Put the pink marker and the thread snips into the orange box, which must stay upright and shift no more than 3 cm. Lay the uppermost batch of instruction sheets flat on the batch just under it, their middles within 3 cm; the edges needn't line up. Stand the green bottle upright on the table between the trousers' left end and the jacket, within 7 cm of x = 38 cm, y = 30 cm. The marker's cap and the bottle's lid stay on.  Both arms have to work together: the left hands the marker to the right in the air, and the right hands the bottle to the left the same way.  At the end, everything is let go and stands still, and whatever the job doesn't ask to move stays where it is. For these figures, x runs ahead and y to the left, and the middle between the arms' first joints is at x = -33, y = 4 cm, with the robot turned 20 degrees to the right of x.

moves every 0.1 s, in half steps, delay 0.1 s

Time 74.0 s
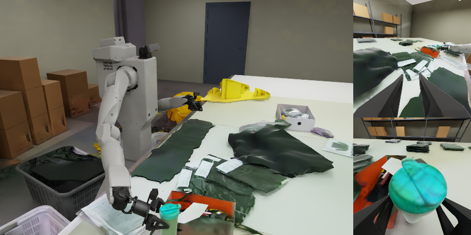C520 R499690465594530483482500402077e416648575 L545654705534508406407488465042e442687814

R500502500500500500460 L500500500500500500540
R500498500500500500460 L500500500500500500522
R500500500500500500460 L500500500500500500511
R500500500500500500460
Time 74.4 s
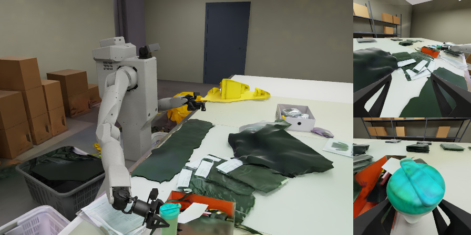C520 R499690465594530483483500402068e416648575 L545654705534508406407488465088e442687814

hold
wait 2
R492472501500498500490
R484444503
R476426504500496500490
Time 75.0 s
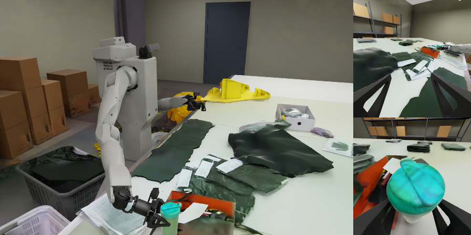C520 R500689467594531485484501401068e413648575 L545654705534508406407488465089e442687814

R469416496
R472416499498496501490
R479416506
R484446503
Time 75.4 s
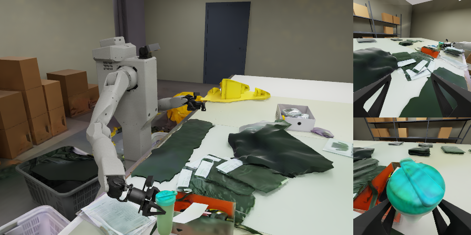C520 R495674467594530487486501401068e402647574 L545654705534508406407488465089e442687814

R487448511498496501490
R488440521498494501490
R490426531498492501490
R491448516
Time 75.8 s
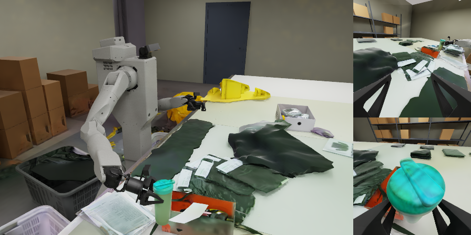C520 R493664470595530489488501401068e394645574 L545654705534508406407488465089e442687814

R500458530498494501490
R509458550499490498490
R511456566500488500490
R505478545501492502490
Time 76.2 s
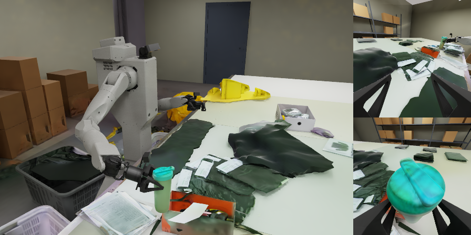C520 R493653477595530493493500400068e387644575 L545654705534508406407488465089e442687814

R511490549500492500490
R518492557500492500490
R524492574500490500490
R527496575500490500490
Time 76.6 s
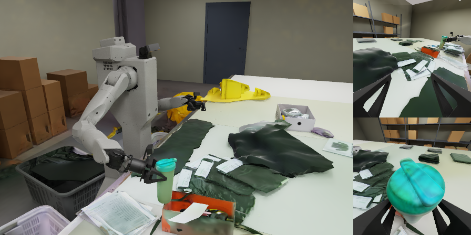C520 R495650487595531499499499400068e383646577 L545654705534508406407488465089e442687814

R524500574501490497490
R526502573502490499490
R526502572500492500490
R526498572499492498490
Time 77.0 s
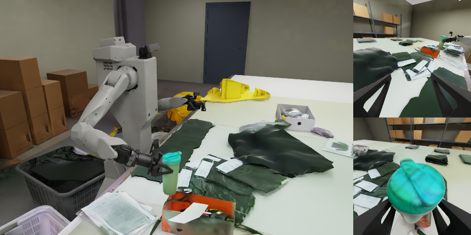C520 R501651502595531505505500400068e379650581 L545654705534508406407488465089e442687814

R526496572499490498490
R526500572500490500490
R528500573500490500490
R528498573500490500490e500524519
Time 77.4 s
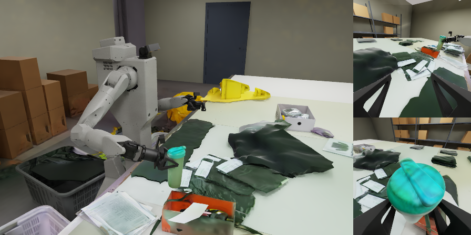C520 R506651515595531511512499401068e377653584 L545654705534508406407488465089e442687814

R526498573502490499490e502524518
R528498573501492497490
R528496573501490497490
R528498573499490498490
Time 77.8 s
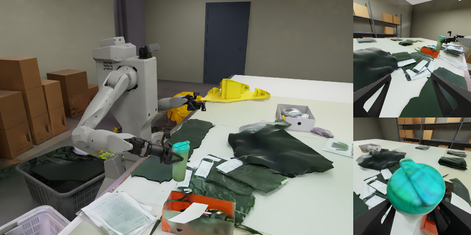C520 R511652530594531517518500402068e377657587 L545654705534508406407488465089e442687814

R526498572500490500490
R526496572500490500490
R526496572499492498490
R528498573499492498490
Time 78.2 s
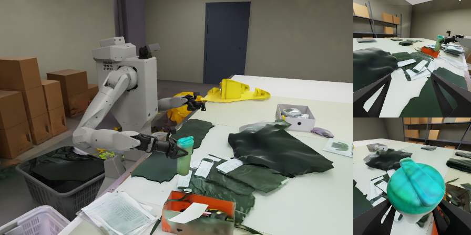C520 R516652543592531523524500403068e377659589 L545654705534508406407488465089e442687814

R527500575500490500490
R528498573500490500490
R527492571499490498490
R529490568499490498490
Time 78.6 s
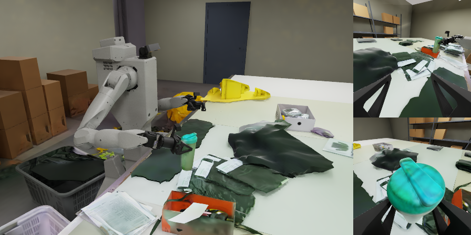C520 R521653558590532529530500405068e378662591 L545654705534508406407488465089e442687814

R529492568499490498490
R529490568499492498490
R527492571499492498490
R527492571499490498490
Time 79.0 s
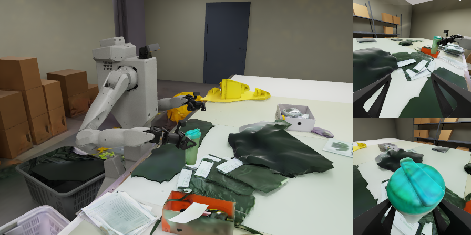C520 R527653571589531534536500407068e381663591 L545654705534508406407488465089e442687814

R527492571499490498490
R529492568499492498490
R527490571501492497490
R527490571501490497490
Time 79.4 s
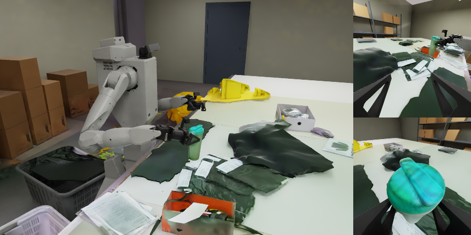C520 R532654586586531540542500409068e384665592 L545654705534508406407488465089e442687814

R529490568499490498490
R529490568499492498490 L501504496
R529488568499492496490e534520511 L503506490501502497500
R529490570499490496490 L505506490
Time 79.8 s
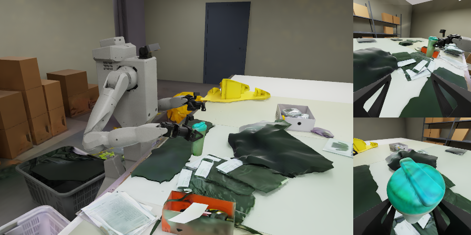C520 R537654600583532545548501412068e389668593 L545654705534508406407488465089e443687814

R529490568499490498490 L513512478503504497500
R529490568501490497490 L518518468505506496500
R529488568501492497490 L522520460507508495500
R529490568499492498490 L525518463506508494500
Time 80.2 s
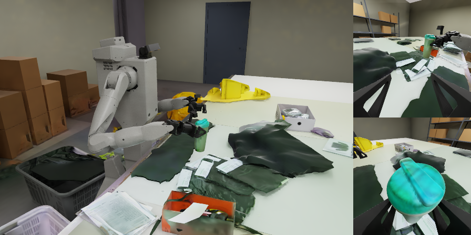C520 R542655614580531551553501415068e396671595 L546657700531510405406490468089e447688812

R529488570499490496490 L524518462506508494500
R529488570499490496490 L526520461506506494500
R531488568501492497490 L524518462506506494500
R529488568501492497490 L524518462506508494500
